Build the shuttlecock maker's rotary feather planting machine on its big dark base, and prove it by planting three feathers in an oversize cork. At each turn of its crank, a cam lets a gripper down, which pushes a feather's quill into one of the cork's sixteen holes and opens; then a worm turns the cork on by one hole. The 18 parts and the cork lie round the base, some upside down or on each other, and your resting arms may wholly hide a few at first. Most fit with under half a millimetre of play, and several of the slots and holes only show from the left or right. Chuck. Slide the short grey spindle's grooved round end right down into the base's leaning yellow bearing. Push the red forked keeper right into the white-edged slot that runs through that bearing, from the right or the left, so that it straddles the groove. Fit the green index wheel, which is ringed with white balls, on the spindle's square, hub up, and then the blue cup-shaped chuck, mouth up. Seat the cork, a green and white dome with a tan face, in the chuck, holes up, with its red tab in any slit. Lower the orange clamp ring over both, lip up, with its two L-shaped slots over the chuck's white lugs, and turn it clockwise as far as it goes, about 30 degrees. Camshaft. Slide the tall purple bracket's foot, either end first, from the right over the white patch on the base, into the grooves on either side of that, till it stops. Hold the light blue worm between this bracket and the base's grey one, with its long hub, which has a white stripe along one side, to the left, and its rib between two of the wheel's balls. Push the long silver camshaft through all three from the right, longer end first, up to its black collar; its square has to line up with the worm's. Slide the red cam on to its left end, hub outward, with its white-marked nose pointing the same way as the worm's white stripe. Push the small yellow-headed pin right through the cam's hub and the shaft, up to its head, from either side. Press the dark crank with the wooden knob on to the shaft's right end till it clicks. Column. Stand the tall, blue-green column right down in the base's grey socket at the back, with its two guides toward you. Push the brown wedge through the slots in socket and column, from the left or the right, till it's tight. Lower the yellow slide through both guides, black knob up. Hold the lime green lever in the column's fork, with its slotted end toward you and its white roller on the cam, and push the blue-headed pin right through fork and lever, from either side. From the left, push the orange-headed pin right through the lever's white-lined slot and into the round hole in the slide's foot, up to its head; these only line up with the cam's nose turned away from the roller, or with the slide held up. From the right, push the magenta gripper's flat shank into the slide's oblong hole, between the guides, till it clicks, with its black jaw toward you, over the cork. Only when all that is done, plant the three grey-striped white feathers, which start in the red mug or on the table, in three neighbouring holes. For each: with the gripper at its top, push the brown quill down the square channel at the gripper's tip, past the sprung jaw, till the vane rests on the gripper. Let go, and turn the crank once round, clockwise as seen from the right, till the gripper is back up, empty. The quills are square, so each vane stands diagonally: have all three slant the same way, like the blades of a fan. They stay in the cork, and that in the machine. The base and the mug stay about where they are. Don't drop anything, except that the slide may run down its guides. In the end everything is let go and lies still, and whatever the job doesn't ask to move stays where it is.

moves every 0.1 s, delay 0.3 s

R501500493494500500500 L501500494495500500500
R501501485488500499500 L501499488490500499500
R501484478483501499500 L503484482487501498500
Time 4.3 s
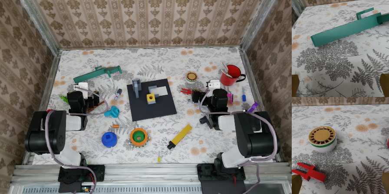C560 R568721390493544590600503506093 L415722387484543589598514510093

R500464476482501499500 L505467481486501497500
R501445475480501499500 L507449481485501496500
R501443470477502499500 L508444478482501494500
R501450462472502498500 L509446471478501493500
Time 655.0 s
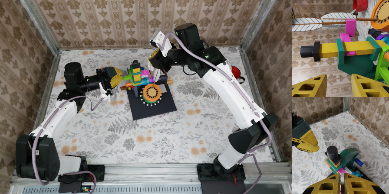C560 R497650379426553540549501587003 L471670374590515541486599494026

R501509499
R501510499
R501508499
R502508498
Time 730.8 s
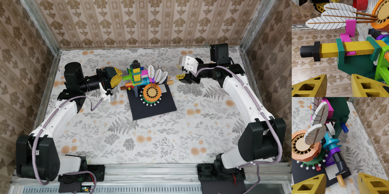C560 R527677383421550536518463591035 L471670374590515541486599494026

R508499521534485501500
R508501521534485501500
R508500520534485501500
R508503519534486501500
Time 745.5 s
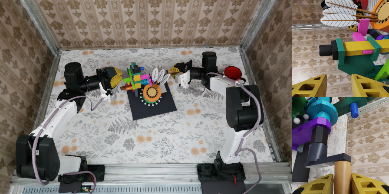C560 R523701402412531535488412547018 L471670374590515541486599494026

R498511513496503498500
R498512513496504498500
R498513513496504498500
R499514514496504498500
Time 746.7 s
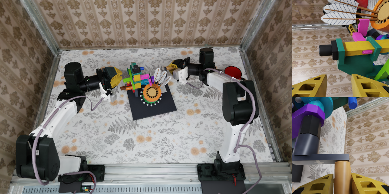C560 R522703409411531534488412547018 L471670374590515541486599494026

R502527510493506496500
R503529510493507496500
R503531509492507495500
R504533509492507495500
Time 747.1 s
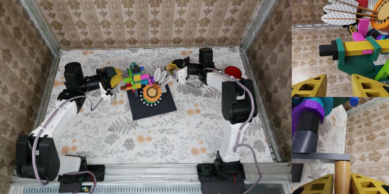C560 R521704410411531534488413547018 L471670374590515541486599494026

R504533508491507495500
R505535507491508495500
R505537506490508494500
R505540506489508494500
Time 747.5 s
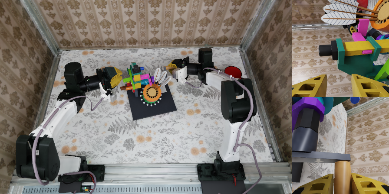C560 R521705411411531534488413547018 L471670374590515541486599494026

R506542505488508494500
R506544504488508494500
R506545504487508493500
R507547502486508493500
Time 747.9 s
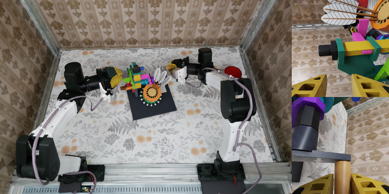C560 R521706411411531534488413547018 L471670374590515541486599494026

R507549501485508493500
R507551500485508493500
R507553499484508493500
R508555498483508492500
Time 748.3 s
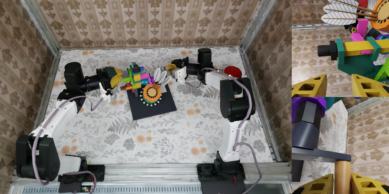C560 R521707412412531535488413547018 L471670374590515541486599494026

R508556497482508492500
R508557496482508492500
R508559495481507492500
R507560493481507492500
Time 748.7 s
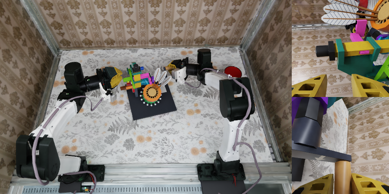C560 R521708412412532535488413548018 L471670374590515541486599494026

R507561492480507492500
R508561491480507492500
R508563490480507492500
R507565488479506493500
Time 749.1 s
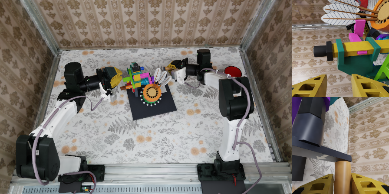C560 R521709413412532535488413548018 L471670374590515541486599494026

R506566486479505493500
R506565484479505494500
R505563483479504494500
R504562481480503495500
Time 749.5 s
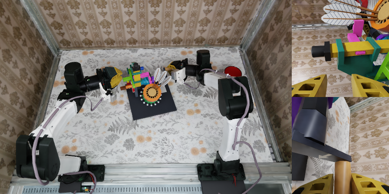C560 R521711413412533535487414549018 L471670374590515541486599494026

R502561479481502496500
R502557479482501497500
R501550480484501497500
R500540482488500499500
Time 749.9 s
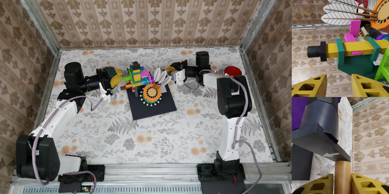C560 R521715413412534534487415551018 L471670374590515541486599494026

R499534484491499499500
R499533484491499500500
R499530485493499500500
R499527485495498501500
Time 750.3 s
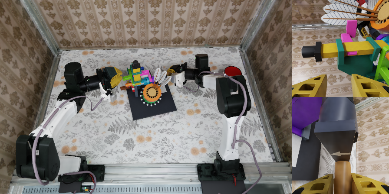C560 R521718412412534534487415552018 L471670374590515541486599494026

R499526485495498501500
R501525484496499501500
R503523484497499501500
R503525481495499500500
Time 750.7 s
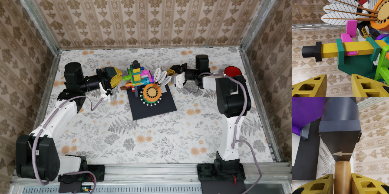C560 R521718412412532535488413548018 L471670374590515541486599494026

R503527479492499500500
R502528476490499500500
R502528475489499500500
R501527476488498500500
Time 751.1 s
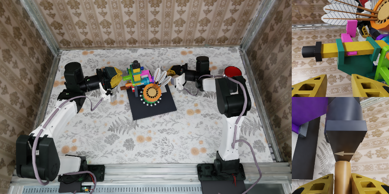C560 R521718412412529538488410542018 L471670374590515541486599494026

R500520481489498500500
R500514487492499500500
R500513487492499500500
R500513488492499500500
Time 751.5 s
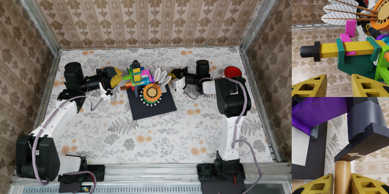C560 R522722409412530537488411544018 L471670374590515541486599494026

R500512489493499500500
R500508493495500500500
R501506496497501500500
R501505498
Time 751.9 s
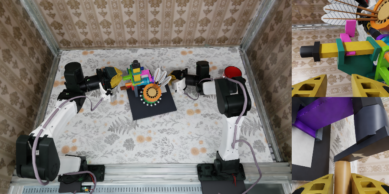C560 R522723407412531535488413547018 L471670374590515541486599494026

R502504499
R502503502
R502503502
R502503502
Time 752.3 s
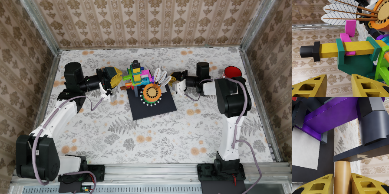C560 R522724405411531533488414549018 L471670374590515541486599494026

R502503502
R501503503
R501503503
R501502503
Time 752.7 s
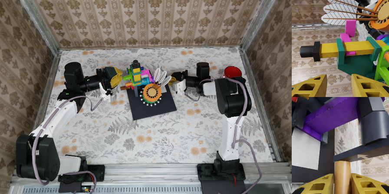C560 R522724405411531533488414550018 L471670374590515541486599494026

R501502503
R501502502
R501502502
R501502502
R501502502
R501502502
R501502502
R501502501
R500500499500499500500
R499498497500498501500
R500499496499498501514
R501500496499498500513
R506497491499497501508
R510490488501494502500
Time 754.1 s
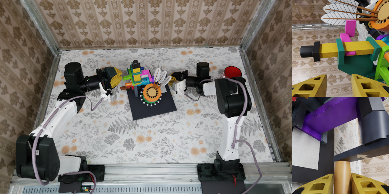C560 R522724405412532534489414550020 L471670374590515541486599494026

R517486484501494502500
R522482483501494503500
R521480482501494504500
R521471483503493505500
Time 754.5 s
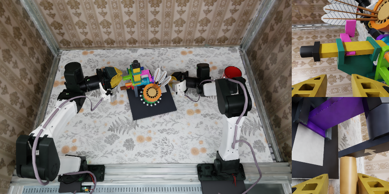C560 R524726405413535535488415552030 L471670374590515541486599494026

R521462483505492506500
R512461486506491506500
R503465488507491507500
R493474489506490507500
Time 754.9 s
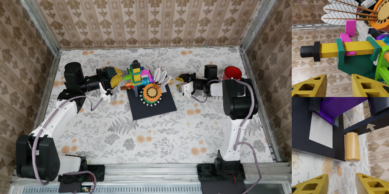C560 R534726403416539537488418556030 L471670374590515541486599494026

R490478490505490507500
R491478490505490507500
R491477491506490507500
R491478492506491506500
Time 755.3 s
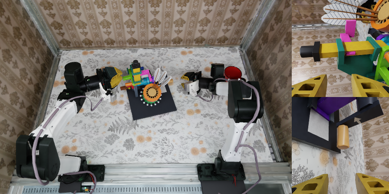C560 R539722402416538539488418555030 L471670374590515541486599494026

R493480494505493506500
R494485496503494505500
R496491497502496504500
R498495500501498502500
